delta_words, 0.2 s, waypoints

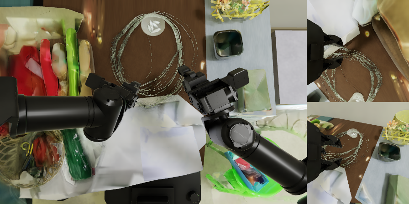R 107 716 170, -20 87 45, 36 49 -79, 41. L -77 819 127, 10 97 22, 45 -24 86, 39. Camera 852, 0 99 11, 100 0 0

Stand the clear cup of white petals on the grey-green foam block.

R left 8 down 2 away 2 tipaway 0 open 1 L near 16 tipaway 0 close 39
